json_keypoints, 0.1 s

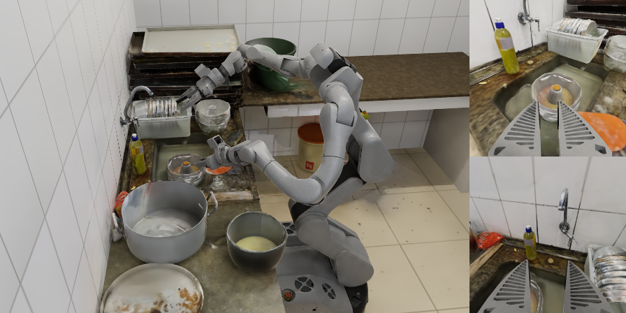R 592 -313 272, 82 22 -53, 27 -96 0, 70. L 518 -70 101, 54 -63 -55, -76 -65 0, 35. Camera 517 1574 1254, -8 -82 -56, -100 10 0
{"right": {"points": [493.6, -340.3, 335.5, 579.9, -270.0, 272.0, 603.8, -356.5, 272.3]}, "left": {"points": [452.8, 5.5, 167.8, 497.0, -88.2, 101.3, 538.5, -52.7, 101.3]}}

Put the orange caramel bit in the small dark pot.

{"right": {"points": [493.5, -340.3, 335.3, 579.9, -270.0, 271.9, 603.8, -356.5, 272.2]}, "left": {"points": [462.9, -21.7, 146.2, 509.6, -119.3, 87.4, 551.8, -83.2, 87.2]}}
